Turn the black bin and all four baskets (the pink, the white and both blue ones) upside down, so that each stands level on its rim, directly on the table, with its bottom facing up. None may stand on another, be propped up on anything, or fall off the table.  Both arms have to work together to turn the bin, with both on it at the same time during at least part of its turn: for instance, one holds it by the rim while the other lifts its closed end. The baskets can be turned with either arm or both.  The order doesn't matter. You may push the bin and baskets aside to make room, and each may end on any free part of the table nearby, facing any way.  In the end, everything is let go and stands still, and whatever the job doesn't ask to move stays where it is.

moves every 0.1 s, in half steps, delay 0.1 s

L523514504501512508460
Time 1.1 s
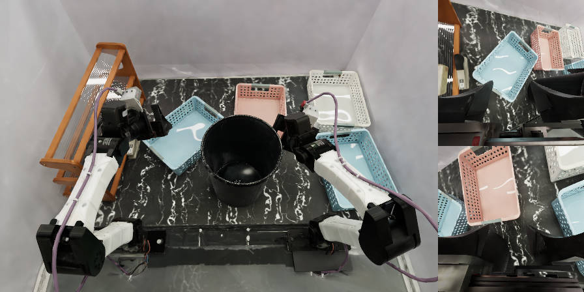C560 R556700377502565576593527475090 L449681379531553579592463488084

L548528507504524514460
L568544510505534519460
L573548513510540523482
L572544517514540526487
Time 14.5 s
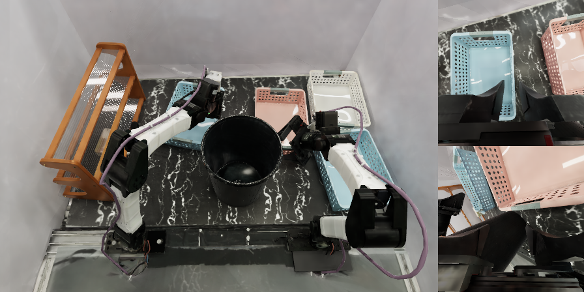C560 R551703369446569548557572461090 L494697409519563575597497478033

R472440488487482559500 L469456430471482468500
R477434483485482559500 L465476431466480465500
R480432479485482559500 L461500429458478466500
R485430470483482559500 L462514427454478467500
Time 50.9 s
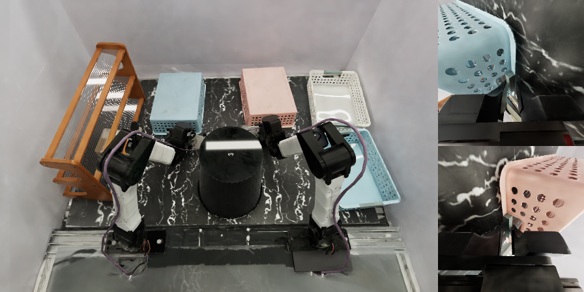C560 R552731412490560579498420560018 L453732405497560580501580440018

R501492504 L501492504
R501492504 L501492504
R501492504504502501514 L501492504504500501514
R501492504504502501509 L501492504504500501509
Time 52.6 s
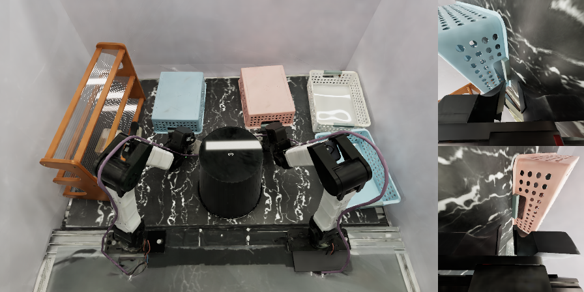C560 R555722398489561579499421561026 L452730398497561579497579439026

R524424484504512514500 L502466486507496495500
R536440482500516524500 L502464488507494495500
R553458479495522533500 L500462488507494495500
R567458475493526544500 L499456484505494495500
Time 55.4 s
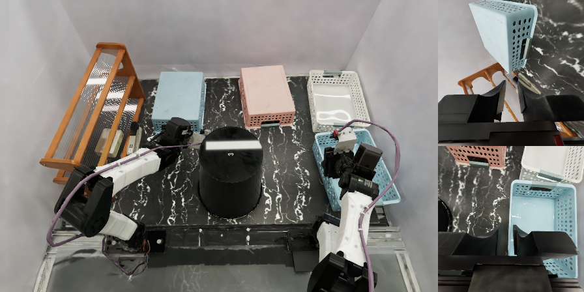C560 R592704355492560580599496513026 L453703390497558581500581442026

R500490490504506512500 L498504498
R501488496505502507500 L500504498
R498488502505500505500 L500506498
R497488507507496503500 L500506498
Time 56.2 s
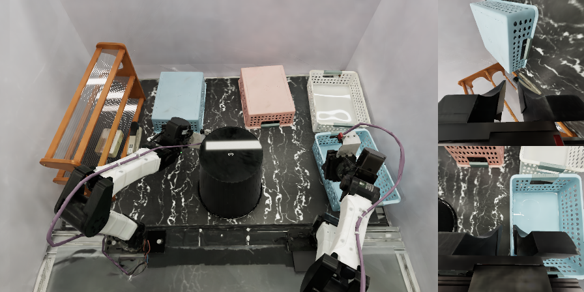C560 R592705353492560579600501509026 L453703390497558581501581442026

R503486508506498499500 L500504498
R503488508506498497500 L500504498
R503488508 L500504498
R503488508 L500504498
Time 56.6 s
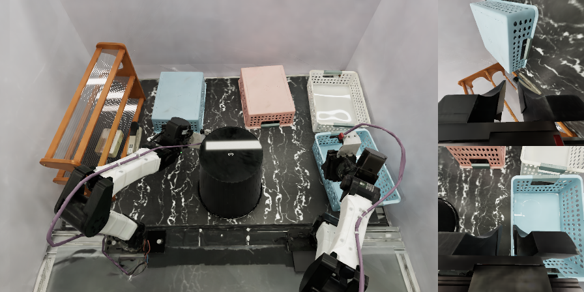C560 R591705353490559580599503510026 L453703390497558581501581442026

R505490507 L500504498
R505490507 L500504498
R503490506 L500504498
R503492504 L500504498
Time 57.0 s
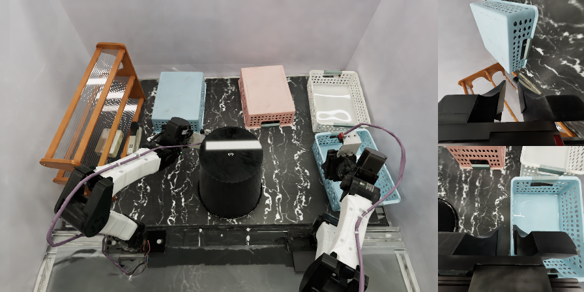C560 R592704354491558581599501510026 L453703390497558581501581442026

R502494502 L500504498
R500496502 L500504498
L500504498
L500504498
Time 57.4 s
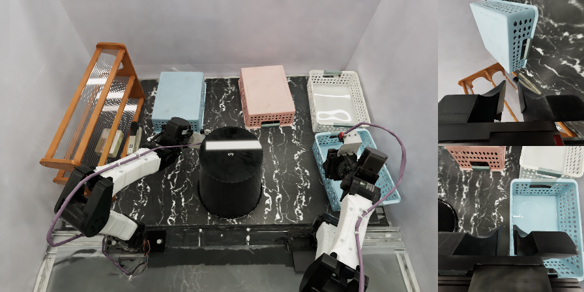C560 R592703354491558581599501511026 L453703390497558581500581442026

L500504498
R509524505498500500518
R516546512498500500518
R514546510498498500513
R507562507
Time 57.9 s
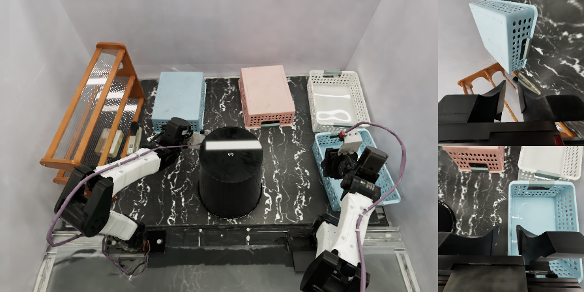C560 R594706356492558581599500510044 L453703390497558581500581442026

R503560506
R501560506
R498550502
R496542503
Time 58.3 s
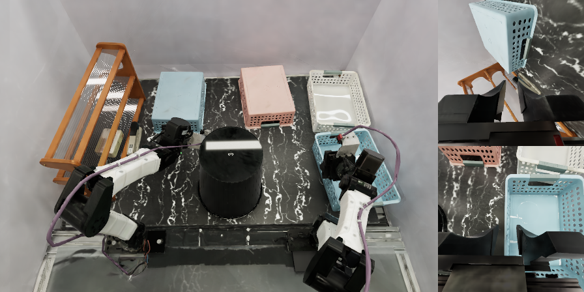C560 R595713357491559581599500511044 L453703390497558581500581442026

R494536501
R492540499
R491542495
R491542495
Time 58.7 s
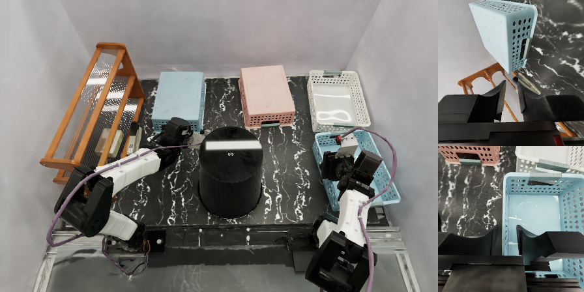C560 R596715358492557582599499511044 L453703390497558581500581442026

R491540495
R489542496
R489536494
R491530491
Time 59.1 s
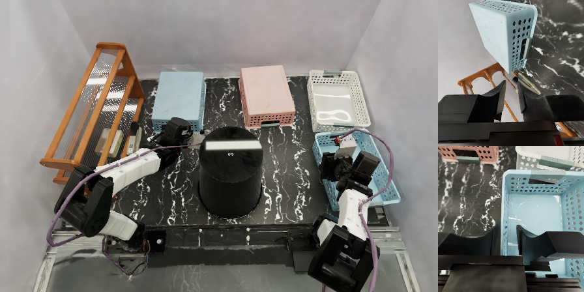C560 R595718359491557582599499512044 L453703390497558581500581442026

R492524489
R492524487495500505500
R490526485495500505500
R490526485495500505500
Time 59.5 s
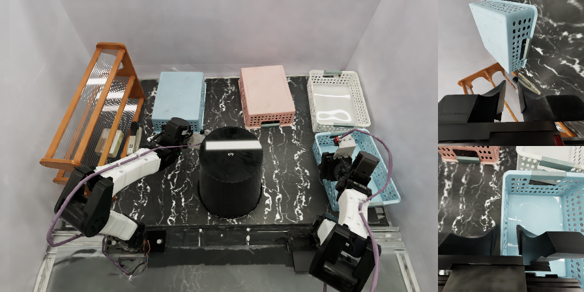C560 R596718360491556582599498512044 L453703390497558581500581442026

R490522487495500505500
R495512493
R498504498
hold
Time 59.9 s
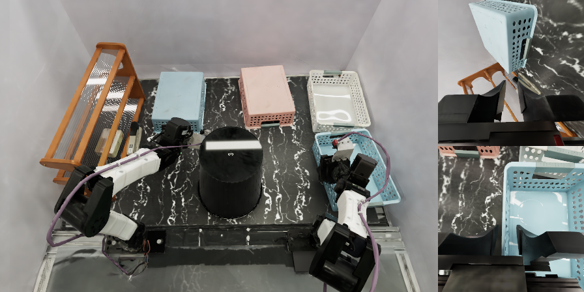C560 R595720358491558581599500512044 L453703390497558581500581442026

hold
hold
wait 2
R498500500500500500460
R500500500500500500460
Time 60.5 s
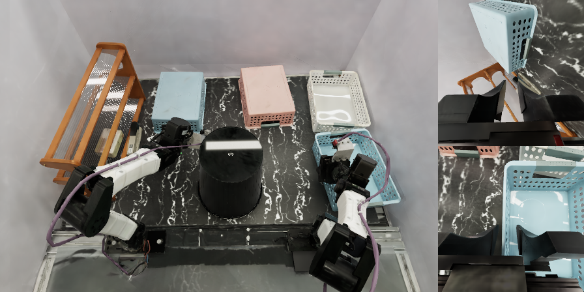C560 R595721358491558581599500511031 L453703390497558581500581442026

R500500500500500500470
R495506495497500505494
R493510491493500507495
R493510491493500507495
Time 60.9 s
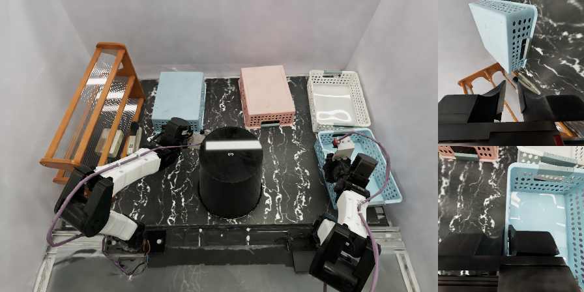C560 R596719359492556582599497512006 L453703390497558581500581442026

R491510491493500507495
R491468491493500507495
R491426491493500507495
R488384486495504507495
R487362482499508504495
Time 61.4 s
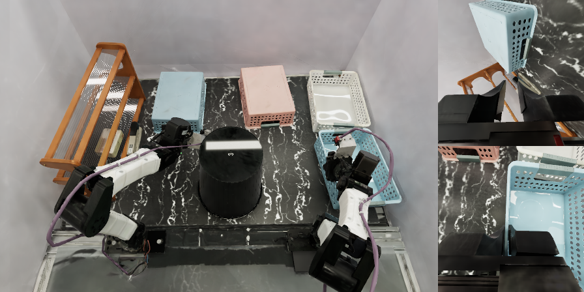C560 R594714358490560579599504510006 L453703390497558581500581442026

R484348476506514497495
R486338474513518492495
R492340487515520490495
R500342502515524490495
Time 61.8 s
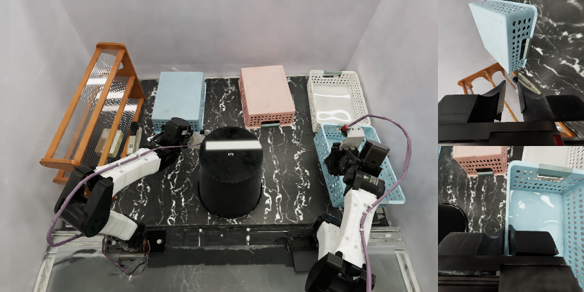C560 R588693354490558581599509506006 L453703390497558581500581442026

R513376543512518488495
R522412574510512486495
R531442596512510484495
R533448582516508483495
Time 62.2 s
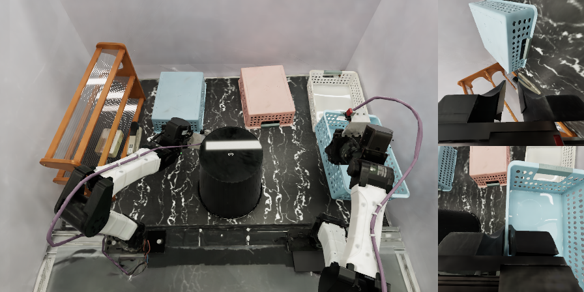C560 R585685360489565575599513503006 L453703390497558581500581442026

R533430594527506478495
R531416606535502476495
R524406628538498474495
R526412611539500476495
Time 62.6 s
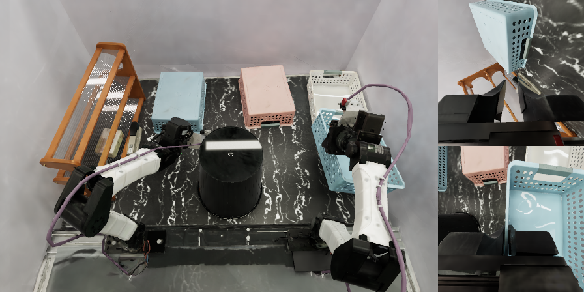C560 R585685370488567573599513504006 L453703390497558581500581442026

R521420610537500476495
R517422611535500476495
R509418624535498476495
R513420611535498478495
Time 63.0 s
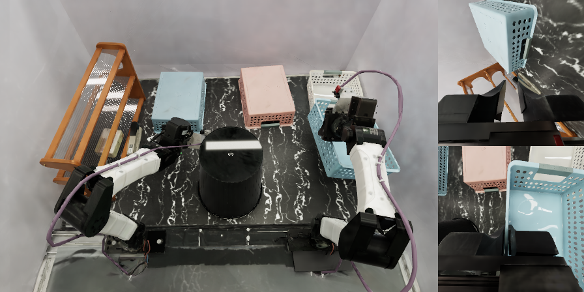C560 R584686379487568572599512507006 L453703390497558581500581442026

R509424608535498478495
R503424609535498478495
R493422625535496478495
R499424609535498480495
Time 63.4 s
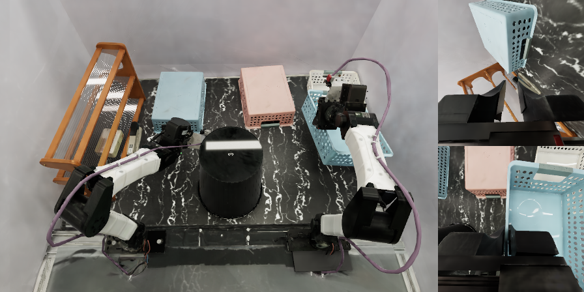C560 R580687391484569570599510512006 L453703390497558581500581442026

R494424604533500481495
R488422603533500481495
R476422617533498481495
R485428598531500481495
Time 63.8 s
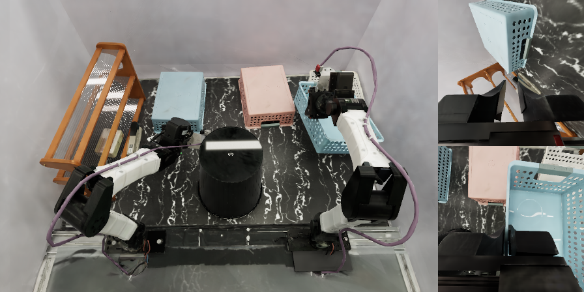C560 R574687402483570570598508516006 L453703390497558581500581442026

R482432592530502483495
R478428593530504483495
R464424605532502483495
R473428587530502485495
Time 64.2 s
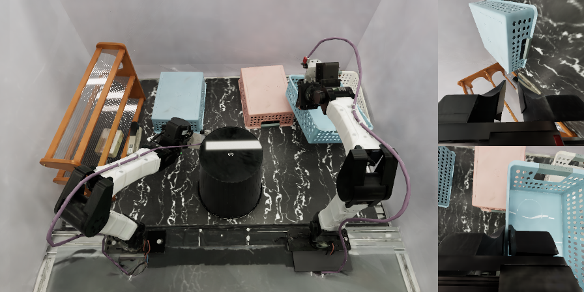C560 R568687410483570570598506518006 L453703390497558581500581442026

R472438577526504486495
R470438578524506488495
R459432589526504488495
R468434578526504488495
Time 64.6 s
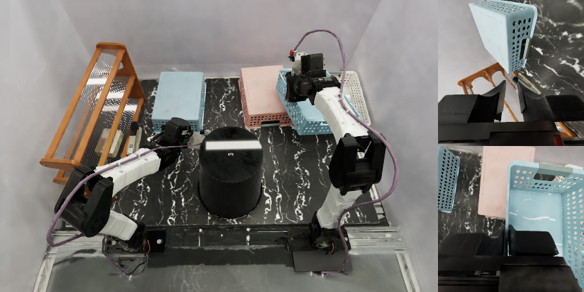C560 R558688419482570569598505520006 L453703390497558581500581442026

R464440570526504488495
R464442568525506490495
R454440580527506490495
R464438570529506491495
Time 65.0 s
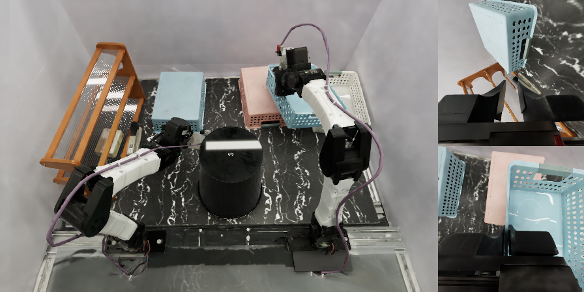C560 R551689425482571568598505521006 L453703390497558581500581442026

R460442567529506491495
R460444565527508492495
R446442579531508493495
R458444567529508493495
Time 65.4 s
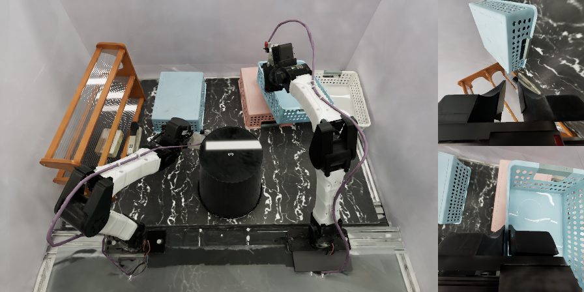C560 R540691432482570569598504522006 L453703390497558581500581442026

R457452559527508494495
R453456560528508496495
R440464568528508498495
R452464556526506498495
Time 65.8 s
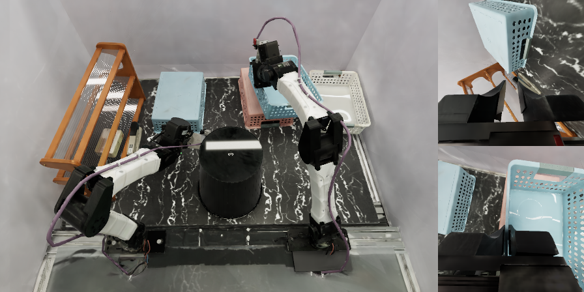C560 R533692438484568572598502520006 L453703390497558581500581442026

R455472548524506498495
R462476540522504501495
R458480541521504503495
R456486539521502503495
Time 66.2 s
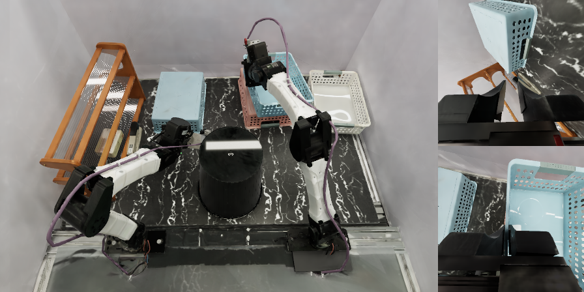C560 R528695442487566574598499518006 L453703390497558581500581442026

R463480534519502505495
R474482526517500505495
R481484521515500506495
R483488521515500506495
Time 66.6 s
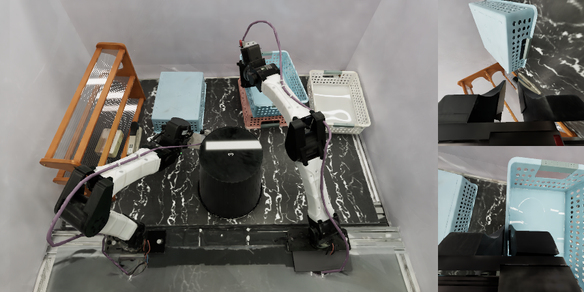C560 R525696443488565575598498518006 L453703390497558581500581442026

R485494519515500504495
R486498516513500504495
R488496514513500504495
R490494514511500506495
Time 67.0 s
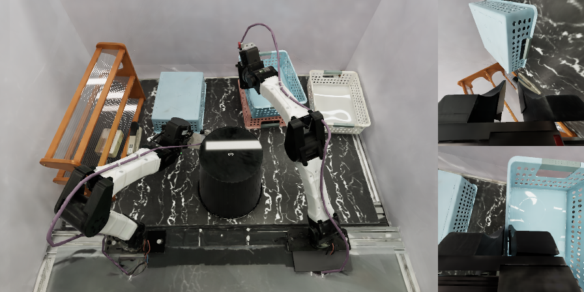C560 R524699444489564576598496518006 L453703390497558581500581442026

R488490514511498508495
R488484512510498511494
R488480514510498511494
R488482514510498511494
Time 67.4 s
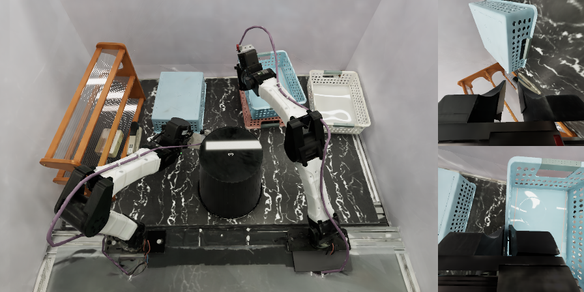C560 R524700444489563577598495518007 L453703390497558581500581442026

R488482514510498511494
R488482512510498511494
R488480514510500511494
R488482514510498511494
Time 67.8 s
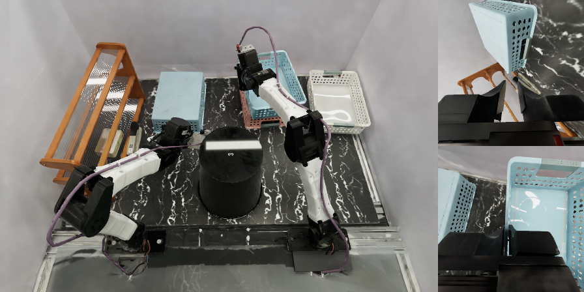C560 R524700444489563577598495518007 L453703390497558581500581442026

R488482514508498511494
R488482512508498511494
R488482512508498511494
R490482512507500509494
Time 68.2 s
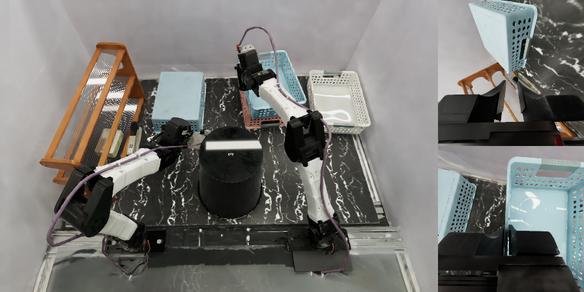C560 R524700444489562577598495518007 L453703390497558581500581442026

R490482512507498509494
R491482507506498509494
R491484507505498507494
R492488503503500506494
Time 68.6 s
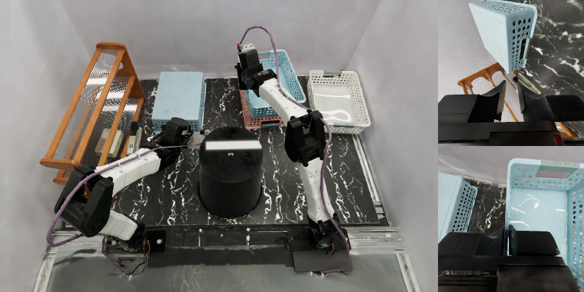C560 R524699445487560579598497518007 L453703390497558581500581442026

R492492499
R493494497
R495496497
R495496497
R497496496
R497496496
R500496498
R502496498
R502496498
R502496498
R500496498
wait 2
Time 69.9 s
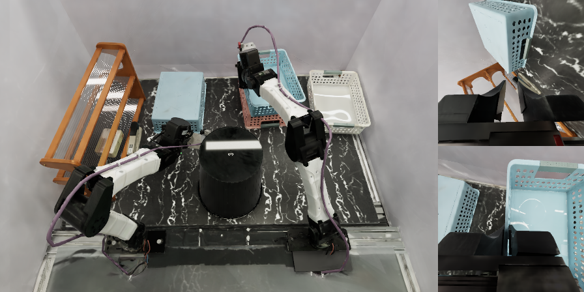C560 R524699446487559579598499517007 L453703390497558581500581442026

hold
hold
hold
hold
hold
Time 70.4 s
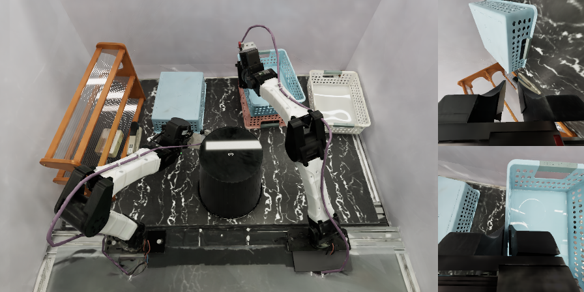C560 R523698446486559579599500517007 L453703390497558581500581442026

hold
hold
R502502498500498498528
R502502498500498498528
R506502499501500494524
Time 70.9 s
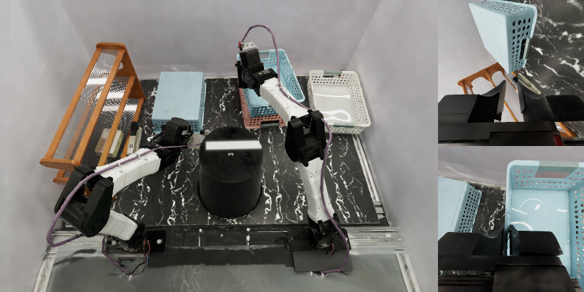C560 R520698445480560578598507519033 L453703390497558581500581442026

R521500505504502485500
R525500506503504483500
R525500506503504483500
R523500504504504485500
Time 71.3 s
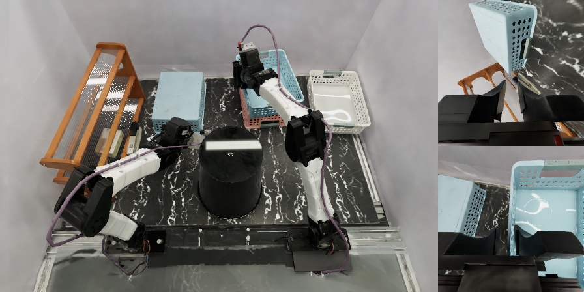C560 R521698445482560578598504519034 L453703390497558581500581442026

R521462493504504489500
R517422481503504493500
R514388463
R511352452
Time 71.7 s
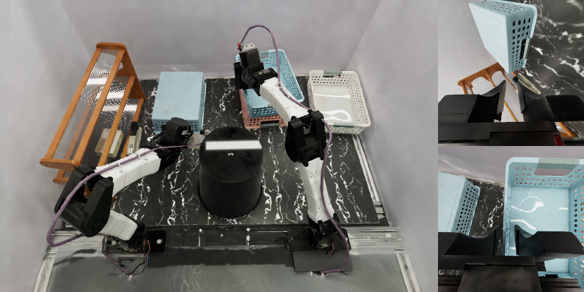C560 R524693443486562577598499518034 L453703390497558581500581442026

R510354446507500503500
R510376446
R509416454
R508448462
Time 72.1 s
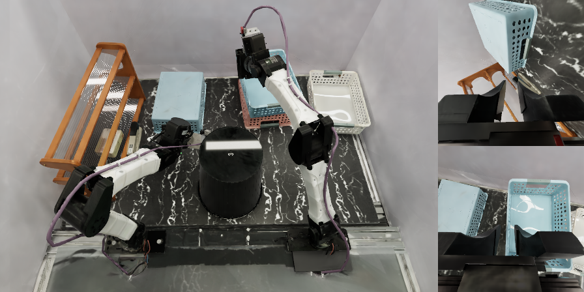C560 R524675438485558580598500519034 L453703390497558581500581442026

R534470472499498492500
R562470482504496485500
R571466489507496483500
R587464502515494479500
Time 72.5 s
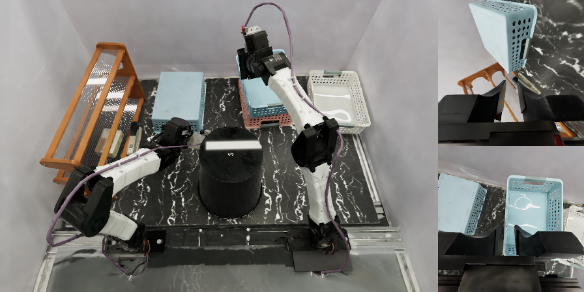C560 R529673433487561578598494521034 L453703390497558581500581442026

R596470517519494479500
R601484523519492477500
R573482525518492483500
R569480526520490483500
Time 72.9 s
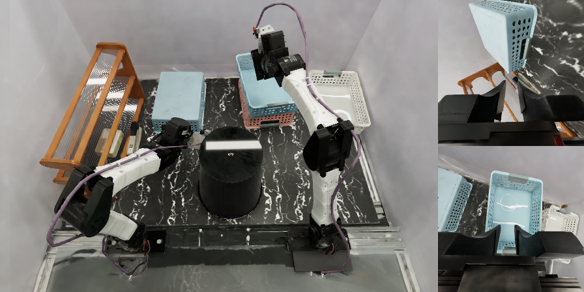C560 R545673434494559581595479522034 L453703390497558581500581442026

R569478524522488482500
R582482521523488480500
R568476520522490486500
R570472519524490484500
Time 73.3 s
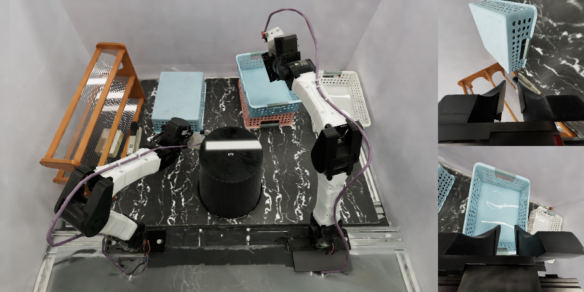C560 R556674435498556583592469524034 L453703390497558581500581442026

R568474518524486482500
R579482514523484478500
R565480514520488483500
R567480512522488482500
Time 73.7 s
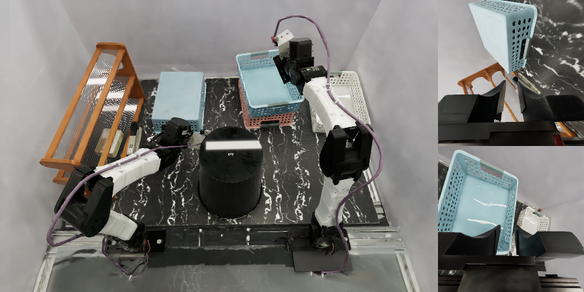C560 R568675435500552585587458525034 L453703390497558581500581442026

R566482508521486480500
R577492500523484476500
R565484504520488483500
R563484500521486480500
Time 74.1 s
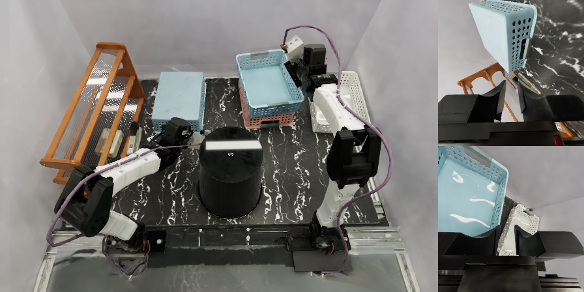C560 R580677433503548587581447527034 L453703390497558581500581442026

R560484497521484478500
R571496485520482475500
R559490491519486481500
R555492487521486478500
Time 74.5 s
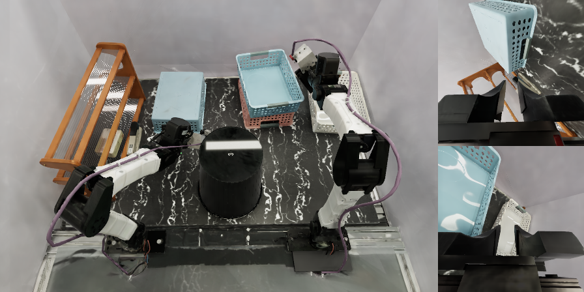C560 R591680430504545589573437528034 L453703390497558581500581442026

R548496480520482475500
R555506465520482471500
R560508456519482469500
R557502453521482466500
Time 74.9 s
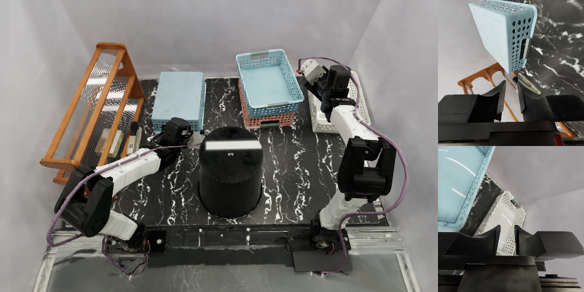C560 R601685422506541591561426530034 L453703390497558581500581442026

R549502452521480466500
R530492471520484475500
R525494468518484475500
R524502462518484473500
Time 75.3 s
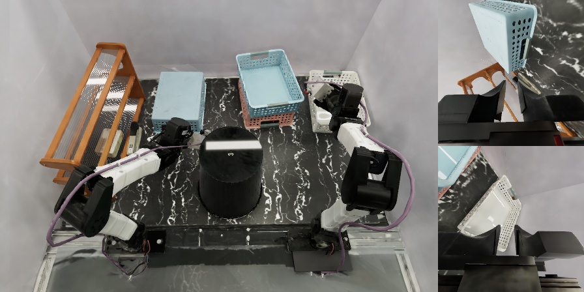C560 R607688415506537593550418529034 L453703390497558581500581442026

R529516443513482470500
R526508457512486476500
R520508460512484476500
R516512459512484474500
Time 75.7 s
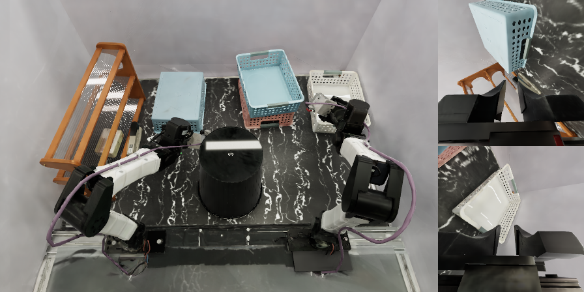C560 R611692406507535593538412530034 L453703390497558581500581442026

R521530440509482470500
R515520455508486476500
R512522462508484474500
R505522469508484474500
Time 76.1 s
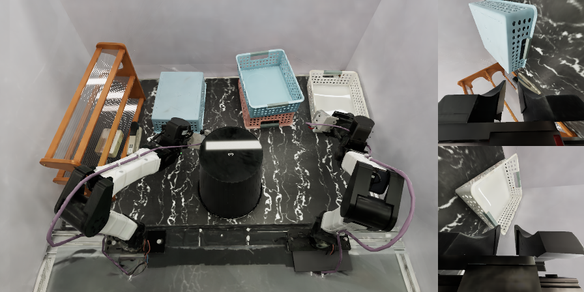C560 R615699397508535593525409532034 L453703390497558581500581442026

R509532464506486475500
R509532466504486477500
R503516481507488483500
R501516494506488487500
